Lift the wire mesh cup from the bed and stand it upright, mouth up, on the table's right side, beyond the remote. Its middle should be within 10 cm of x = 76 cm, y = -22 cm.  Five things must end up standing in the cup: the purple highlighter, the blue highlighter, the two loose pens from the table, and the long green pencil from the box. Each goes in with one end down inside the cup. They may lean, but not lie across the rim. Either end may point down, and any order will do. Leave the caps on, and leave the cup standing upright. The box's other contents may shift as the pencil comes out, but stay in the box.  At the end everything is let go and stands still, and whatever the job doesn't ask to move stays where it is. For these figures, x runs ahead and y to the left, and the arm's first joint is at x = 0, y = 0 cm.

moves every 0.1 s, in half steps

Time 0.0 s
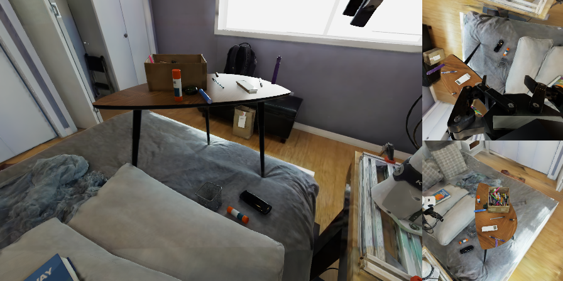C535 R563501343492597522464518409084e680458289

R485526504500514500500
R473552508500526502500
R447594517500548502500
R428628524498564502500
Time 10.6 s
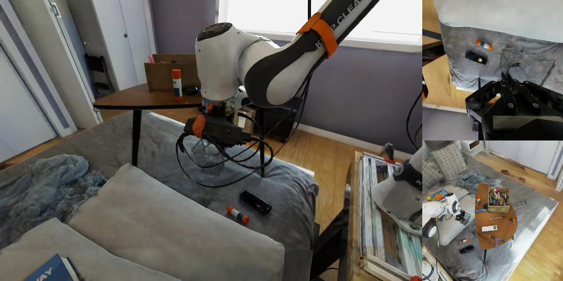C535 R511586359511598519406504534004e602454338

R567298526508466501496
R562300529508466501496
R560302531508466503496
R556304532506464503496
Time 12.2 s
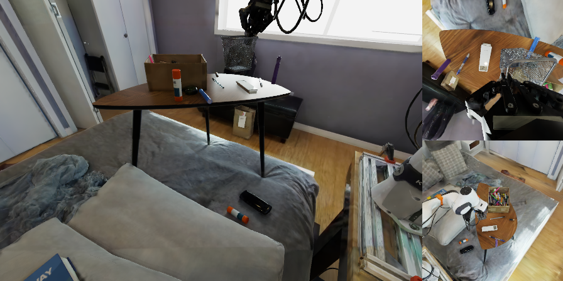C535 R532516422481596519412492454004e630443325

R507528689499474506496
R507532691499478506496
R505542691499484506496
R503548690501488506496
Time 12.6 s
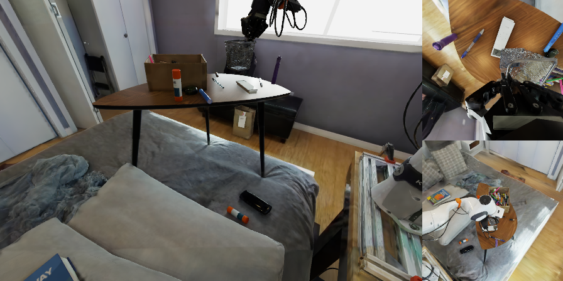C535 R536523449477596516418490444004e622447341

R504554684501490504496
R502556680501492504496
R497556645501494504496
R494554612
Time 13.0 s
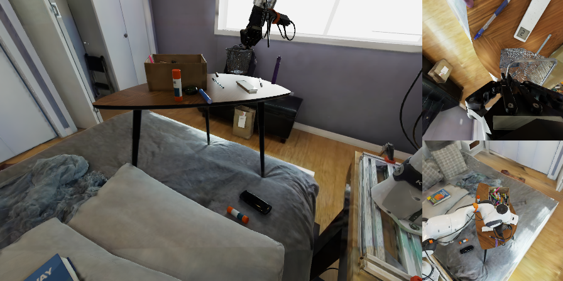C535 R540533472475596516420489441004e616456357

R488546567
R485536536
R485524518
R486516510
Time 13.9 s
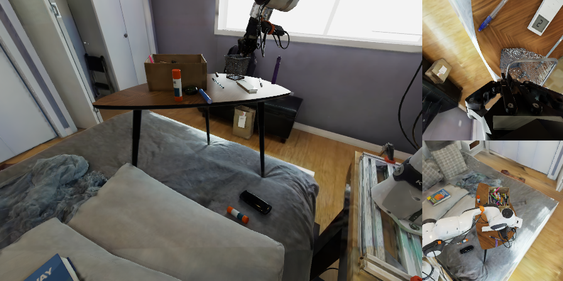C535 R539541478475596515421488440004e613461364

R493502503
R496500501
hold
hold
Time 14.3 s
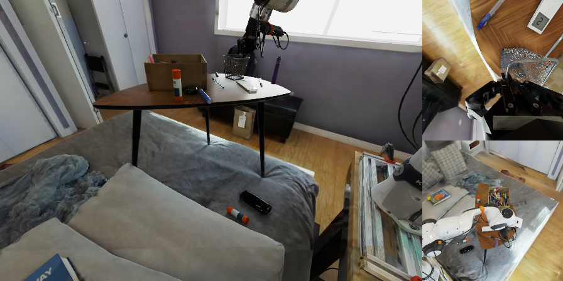C535 R538541479474595516421488440004e613461364

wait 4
R500502500
R500506500
R500506500500500500526
R500506500500500500526
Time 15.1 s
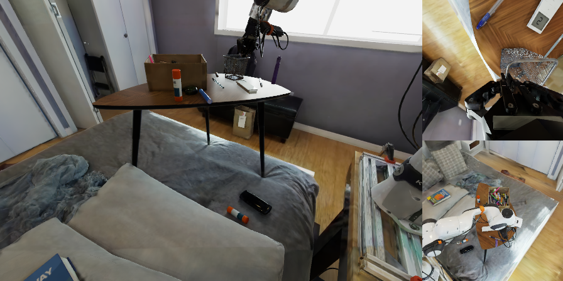C535 R538541478474595516421488440011e613461364

R500506500500500500524
R500504500500500500514
R507474495500500500505
R513446492
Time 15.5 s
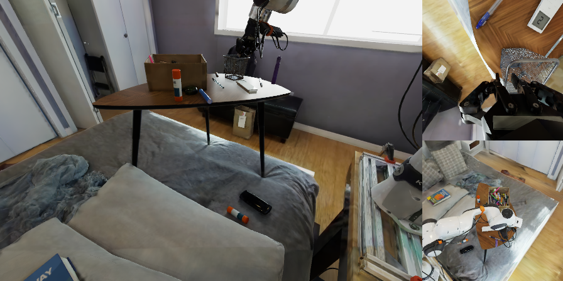C535 R537541479473595516421488440030e613461364

R540408471506494501500
R568382449508490501500
R608384410512482504510
R641402379514476504510
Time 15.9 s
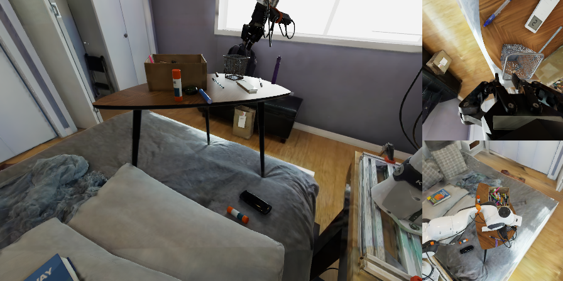C535 R544526477470593521424490435036e618455356

R662438356518472505510
R670466345521470505500
R657496349521472505500
R642514357520476503500
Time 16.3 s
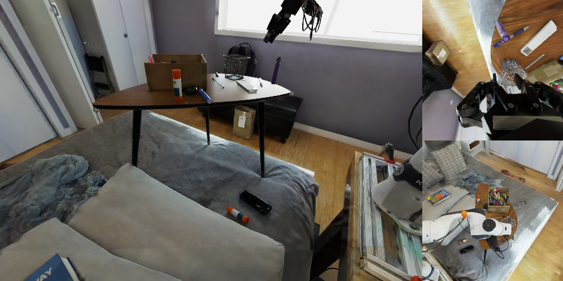C535 R565518462463589525435494424043e631444336

R617522377518480503500
R594520394516484502500
R559514424512488502500
R534508446508494499500
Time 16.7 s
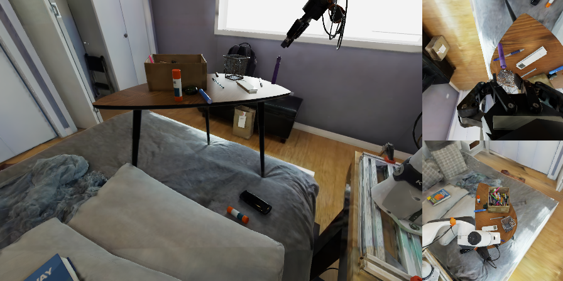C535 R578521450459587528441498420043e639442321

R515504466
R505502477
R503502482
R500500484
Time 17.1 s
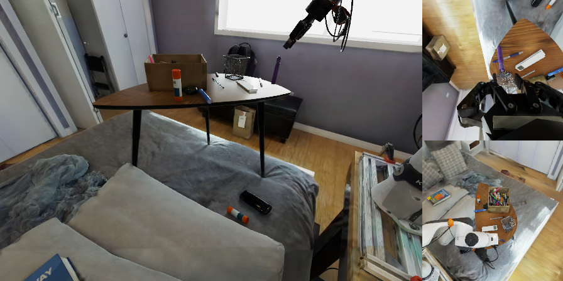C535 R579521449459587529441499419043e640442318

R500498486
R500496488
R501498492
R505500497
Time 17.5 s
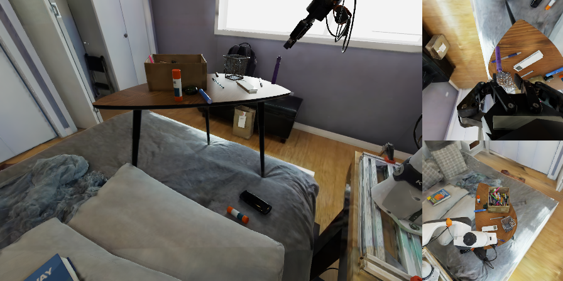C535 R579521446459587529442500419043e641442316

R504502501
R503502505
R503502505
R503502505
R503502505
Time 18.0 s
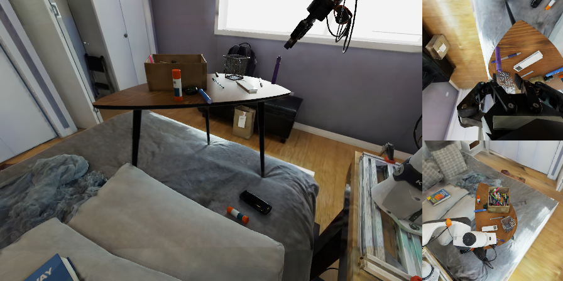C535 R579521446459587529442500419043e641442316

R501502504
R499502504
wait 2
R499502504
R501500504
R499500504
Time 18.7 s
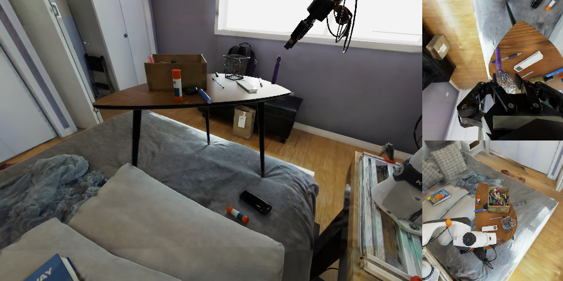C535 R579521446460587529442500419043e641442316

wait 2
R499498504
R497498504
R497498504
R494520511
R489542519498500502500
R482562524
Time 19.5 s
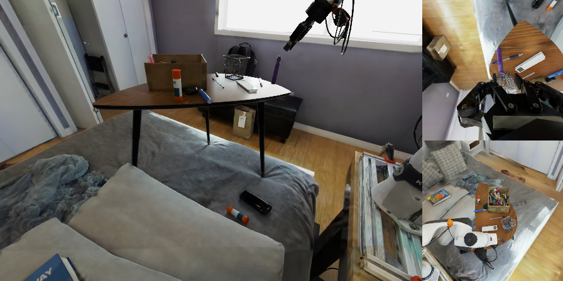C535 R579524448461587529441500419043e640442318

R474576529
R468568524
R469558520
R472540514
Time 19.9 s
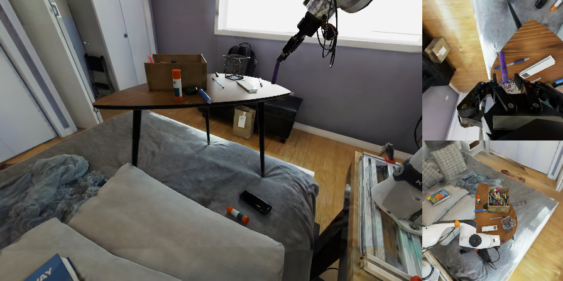C535 R577535451462588528441500419043e636442326

R476526513501496506500
R481510507501498506500
R485502504501498506500
R488496500501498504460
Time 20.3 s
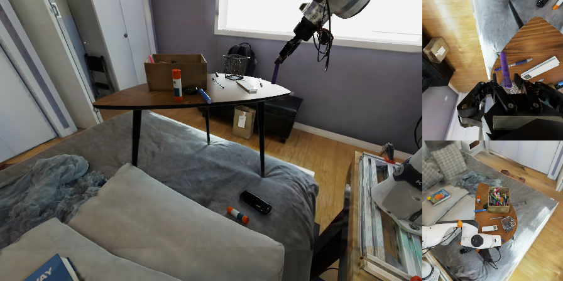C535 R575537453461588528441500419041e635442329

R488496498501498504460
R490496499501498504461
R490496499501498504471
R492498499501498504480
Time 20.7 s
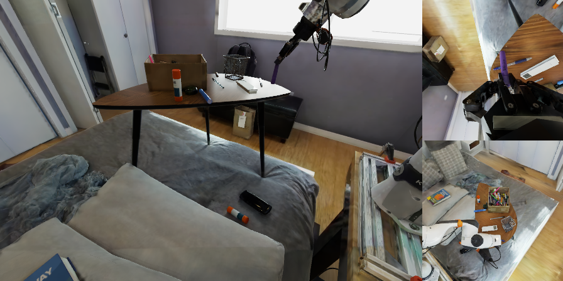C535 R574537453460587528442500419016e635442329

R496498499501500504484
R500500500500500502484
R504500499500500500484
R500476500
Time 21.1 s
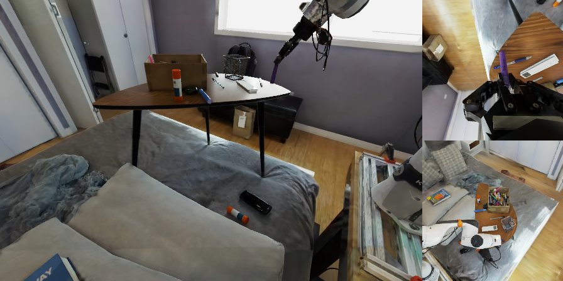C535 R574537453459587528442499419016e635442329

R496450501
R474414510496502499490
R456388514492504497490
R432368523486508496490
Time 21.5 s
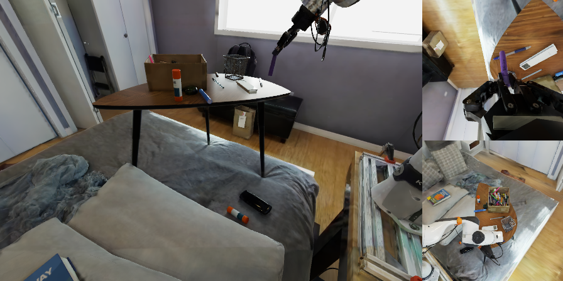C535 R569526456458586529442499419016e635442329

R417360531483512493490
R399374544481514493490
R387392558479516491490
R374432575475518488490
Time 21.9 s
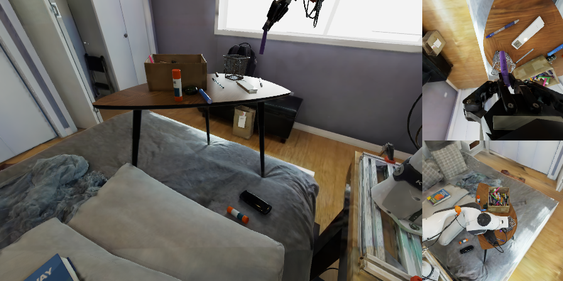C535 R554505460459588525439494421016e630444335

R364462586476520486490
R370496588476520486490
R378518588478520487490
R404528577481518489490
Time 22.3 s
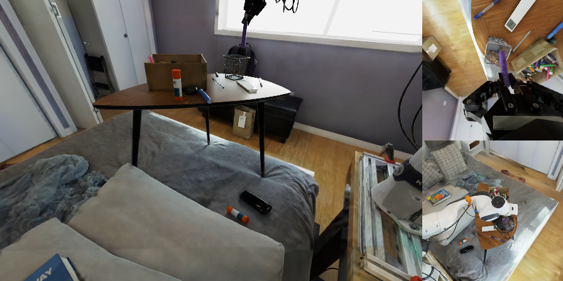C535 R533503469463591518435489425016e619452352

R423526570485516490490
R458514551489514490490
R485502534493512493490
R503492521495510493490
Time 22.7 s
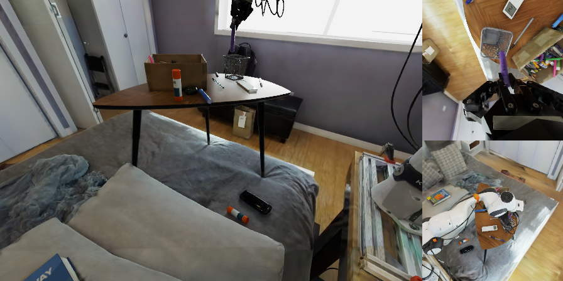C535 R524507475464592516433487427016e611461363

R515488510495510493490
R520490505495510493490
R522492503495510493490
R518498503497508495490
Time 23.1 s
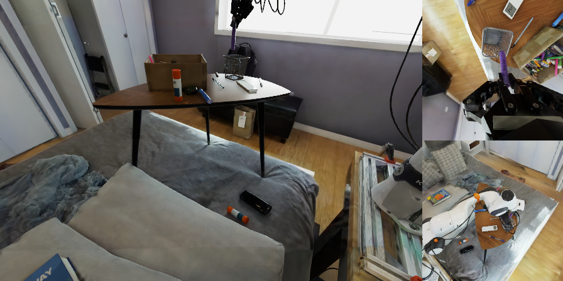C535 R525505476467593516431487429016e610462364

R510500501496504497490
R504504501
hold
hold
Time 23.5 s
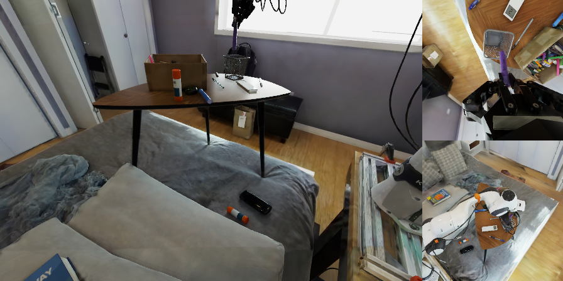C535 R526506476468593515429487430016e610463365

hold
hold
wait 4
R501522496
R501544494
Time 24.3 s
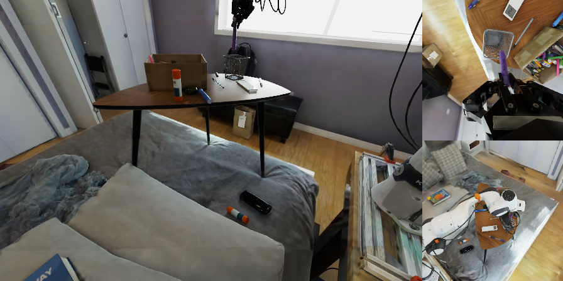C535 R526506476468594514430487430016e610463365

R501578490502500498490
R499602490
R500612486
R505612482
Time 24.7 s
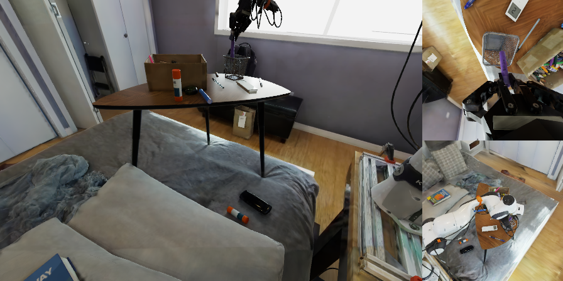C535 R525520476469594514429486431016e610463365

R507590481
R511572481506498499490
R510550483506496499490
R510536485506496501490
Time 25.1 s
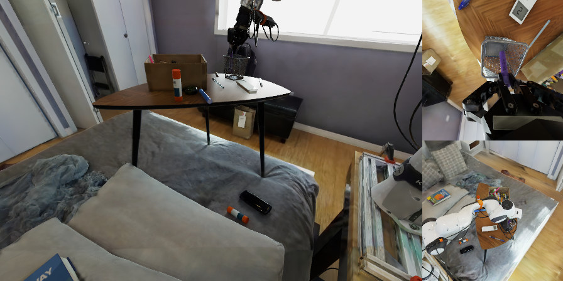C535 R524532475469594514428487432016e610463365

R510520487506496501490
R512510490506496501490
R512502490506496501518
R510498489506496501518
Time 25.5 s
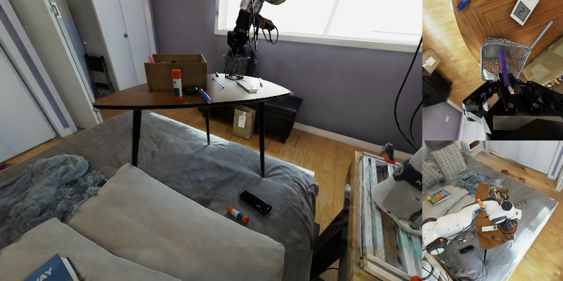C535 R524534475469594514428487432020e610463365

R510498489506496501518
R512498490506496501509
R517474482504494499500
R520454475502494498500
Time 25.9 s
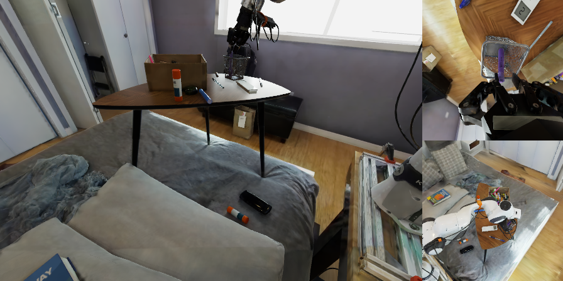C535 R525530475468593517430488430034e611461362

R512442447512470490500
R504442418519446479500
R490472385527422469500
R481502366529408464500
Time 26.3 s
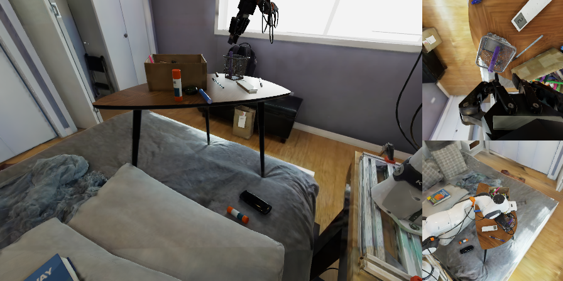C535 R523520465471593520451504413034e614455355

R476526359534402460500
R477536365536398461500
R476542371538396461500
R477542376538396459500
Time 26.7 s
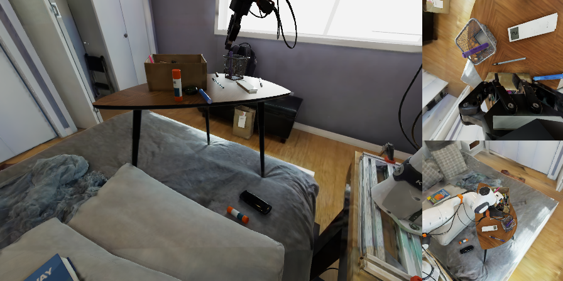C535 R516523445477594525505526404034e616450345

R479542378538396459505
R479544380538398459505
R479546382537398457500
R476548383535398456500
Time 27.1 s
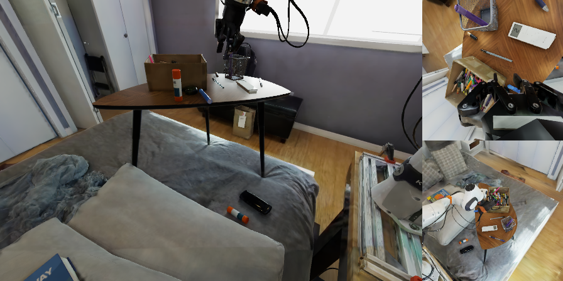C535 R510528425482593533560537429039e617447336

R474550383533398454500
R472552385533398452500
R471554389533402452500
R469554393531404452500
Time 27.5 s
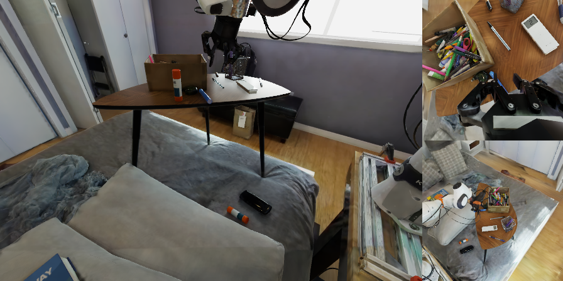C535 R504536406486590541594525477039e618446331

R471550405528412458500
R473544417524420461500
R479534438521436469500
R482528453516448474500
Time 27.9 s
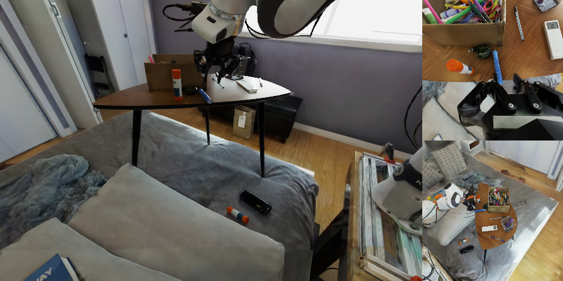C535 R500542392486587547598506519039e616446328

R489518476510468483500
R493510493505484493500
R495506505500494498500
R497504510
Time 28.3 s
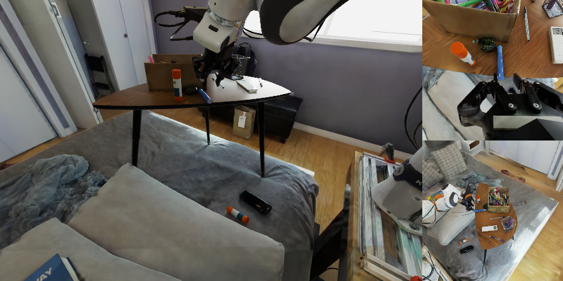C535 R499544389485586548595499530039e616446328

R497504510
R497504510
R497504510
R497504508
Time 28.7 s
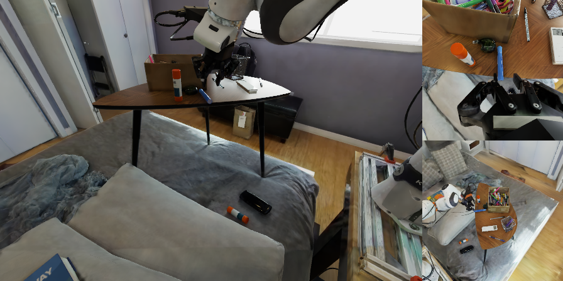C535 R500543389485586548595500530039e616446328

R497504506
R496504501
R496504499
R496504497
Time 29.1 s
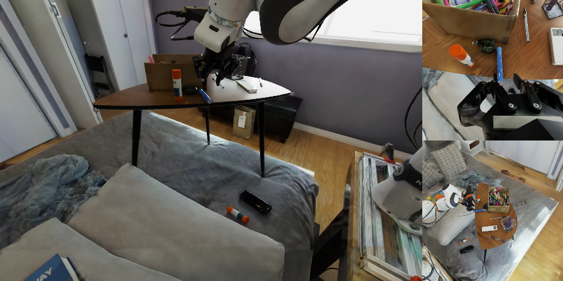C535 R500544390485586548595500530039e616446328

R496502499
R496502499
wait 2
R496498499
R496498499
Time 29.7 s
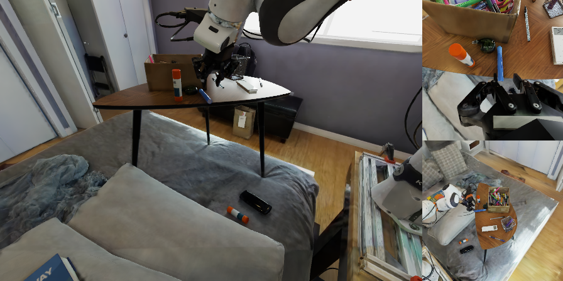C535 R499544390485587548595500530039e616446328

hold
hold
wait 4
R500518502
R497536508
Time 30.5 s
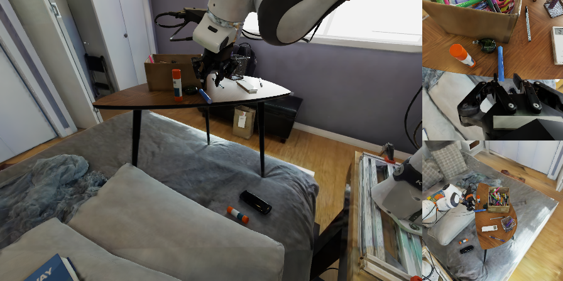C535 R499545390485587547595500530039e615446329

R494554511502498498500
R492564517
R489560519
R490550517
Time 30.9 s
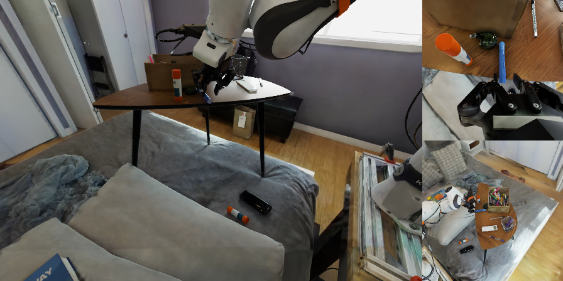C535 R499554391486588546595498532039e612448332

R490536513
R490526511503502505500
R493516509505502505500
R493510509505502505500
